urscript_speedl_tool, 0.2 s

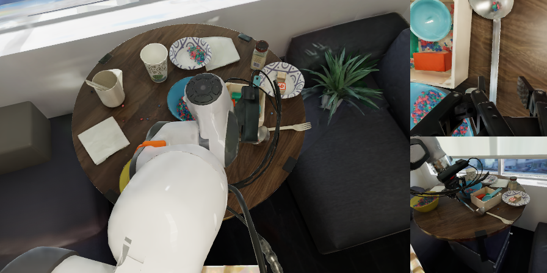R 54 781 404, 17 96 23, -7 24 -97, 43. Camera 861, 0 89 45, 100 0 0

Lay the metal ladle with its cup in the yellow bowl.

speedl(in_tool([0.000, -0.002, 0.000, 0.00, 0.00, 0.00]), a=5)
rq_move(129)
